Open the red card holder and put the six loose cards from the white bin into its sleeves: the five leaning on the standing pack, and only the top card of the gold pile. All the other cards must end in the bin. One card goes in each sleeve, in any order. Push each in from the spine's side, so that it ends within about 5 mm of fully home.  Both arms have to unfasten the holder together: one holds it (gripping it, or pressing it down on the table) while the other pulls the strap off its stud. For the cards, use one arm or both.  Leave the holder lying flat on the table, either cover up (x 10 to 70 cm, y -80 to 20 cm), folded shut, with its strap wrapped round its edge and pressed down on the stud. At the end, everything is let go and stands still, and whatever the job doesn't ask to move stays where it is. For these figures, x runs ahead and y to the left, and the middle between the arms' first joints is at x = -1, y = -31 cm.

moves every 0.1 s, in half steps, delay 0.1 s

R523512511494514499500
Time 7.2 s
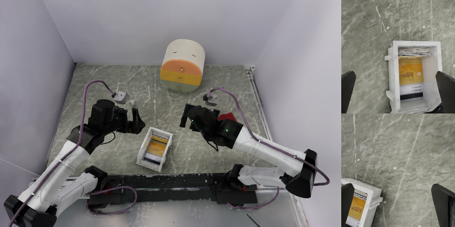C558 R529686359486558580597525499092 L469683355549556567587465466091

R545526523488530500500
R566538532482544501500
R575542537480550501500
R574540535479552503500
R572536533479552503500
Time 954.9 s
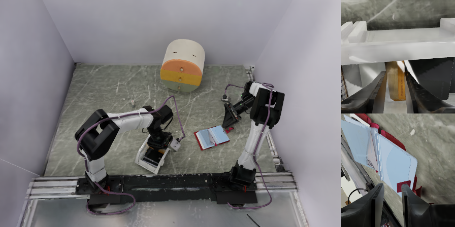C558 R576726371426561471557579522023 L494730338532589468452486413023

hold
hold
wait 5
L500500500500500500488
L500500500500500500488
L500500500500500500491
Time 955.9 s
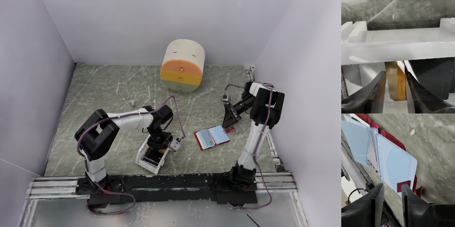C558 R576726371426561471557579522023 L494730338532589468452486413013

hold
hold
hold
L500500500500500500487
L500500500500500500487
L500500500500500500494
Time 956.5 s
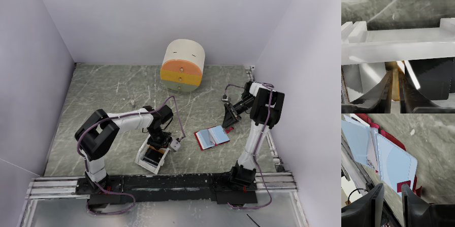C558 R576726371426561471557579522023 L494730338532589468452486413000

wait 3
L500500498
L499502496
L497502493
L495502491
L495502493
L499500494
L501498496
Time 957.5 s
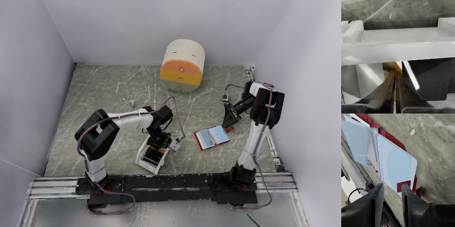C558 R576726371426561471557579522023 L494730337531589468453485413000

L501498496
hold
hold
hold
hold
hold
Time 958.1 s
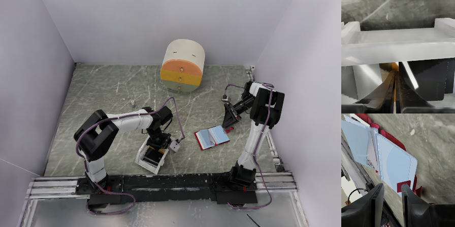C558 R576726371426561471557579522023 L493730337532589468452486413000

hold
hold
hold
hold
L500500500500500500514
L500500500500500500509
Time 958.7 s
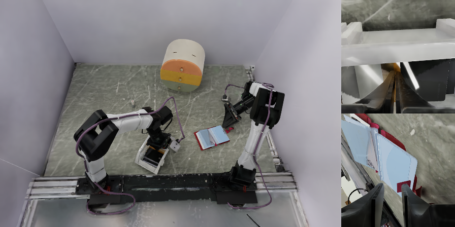C558 R576726371426561471557579522023 L494730337532589468452486413000

L500500500500500500508
hold
hold
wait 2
L500500500500500500508
L500500500500500500508
